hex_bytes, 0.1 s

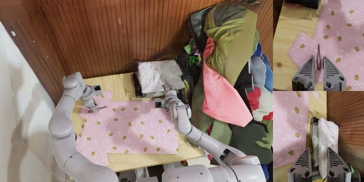R 162 1199 725, -10 67 74, -9 -74 66, 76. L -255 1274 659, 16 98 6, 31 1 -95, 40. Camera 1303, 0 85 52, 100 1 0

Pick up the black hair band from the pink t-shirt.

8008008008008008005F07F881682E800800800A93
